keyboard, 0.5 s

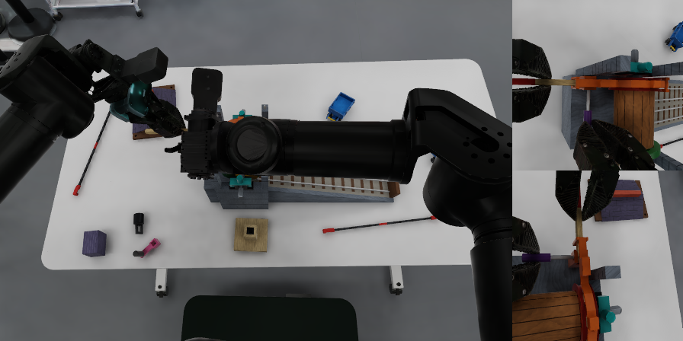R -131 684 330, -14 91 38, 99 15 -2, 11. L -195 685 393, 47 88 -1, -1 -1 -100, 8. Camera 860, -3 92 39, 100 4 0

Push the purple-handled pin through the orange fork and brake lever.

R> s8 i2 x11 L> x8
